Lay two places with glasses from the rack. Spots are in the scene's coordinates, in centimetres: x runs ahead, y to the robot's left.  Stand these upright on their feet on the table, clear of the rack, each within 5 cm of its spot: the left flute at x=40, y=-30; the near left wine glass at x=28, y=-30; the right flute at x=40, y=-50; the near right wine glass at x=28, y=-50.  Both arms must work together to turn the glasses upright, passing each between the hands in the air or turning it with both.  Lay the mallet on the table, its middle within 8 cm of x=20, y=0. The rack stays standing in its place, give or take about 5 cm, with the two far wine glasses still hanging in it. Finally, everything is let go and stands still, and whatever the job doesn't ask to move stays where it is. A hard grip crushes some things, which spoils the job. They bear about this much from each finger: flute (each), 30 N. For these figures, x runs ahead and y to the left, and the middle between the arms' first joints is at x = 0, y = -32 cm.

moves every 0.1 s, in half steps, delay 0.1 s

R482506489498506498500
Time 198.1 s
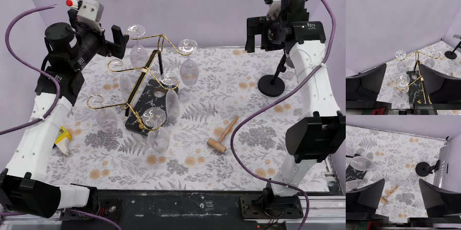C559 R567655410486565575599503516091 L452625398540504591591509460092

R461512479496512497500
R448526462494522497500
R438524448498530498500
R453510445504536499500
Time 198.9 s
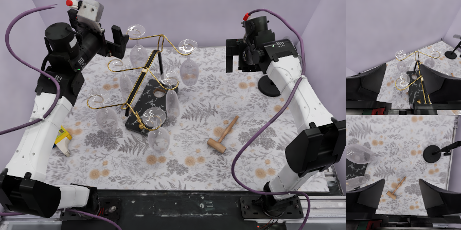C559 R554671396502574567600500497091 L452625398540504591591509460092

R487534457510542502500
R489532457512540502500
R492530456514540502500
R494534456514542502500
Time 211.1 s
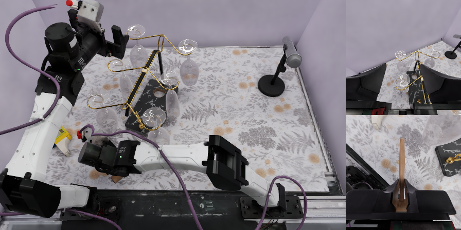C559 R437709331453573550570496572013 L452625398540504591591509460092

R446544521499488508490
R450540518499488508490
R444534517500488510490
R448534517500488510490
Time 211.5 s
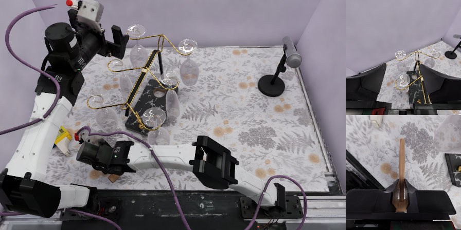C559 R432718333451574546567497575013 L452625398540504591591509460092

R458526517501490508490
R465518514503492509490
R469510513502494511490
R472506511502496511490
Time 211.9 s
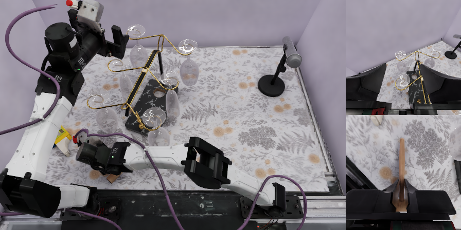C559 R429724334451575544564497577013 L452625398540504591591509460092

R474508510502496511490
R476512512502498511490
R478514512503498509490
R479516513503498509490
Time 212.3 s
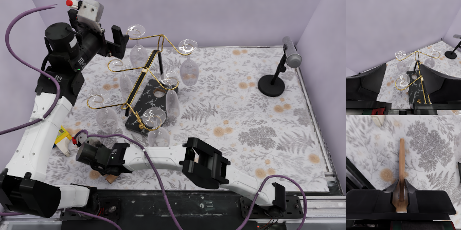C559 R427726335449574543563498578013 L452625398540504591591509460092

R482514511503498507490
R482510509503498507490
R484504509501498506490
R486500510501498508490
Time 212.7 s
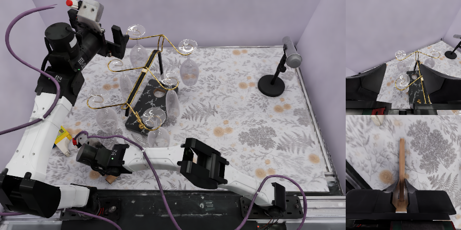C559 R427728335449575543563498578013 L452625398540504591591509460092

R484496509503498509490
R486496510503498509490
R488498508503500507490
R495502503
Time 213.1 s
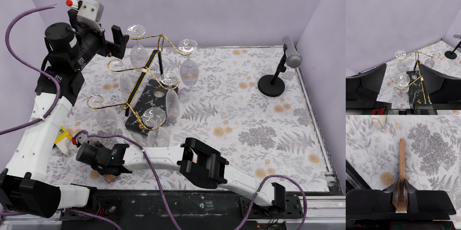C559 R425727336447573543562499578013 L452625398540504591591509460092

R500506500
R504508499
R506510499
R506510499
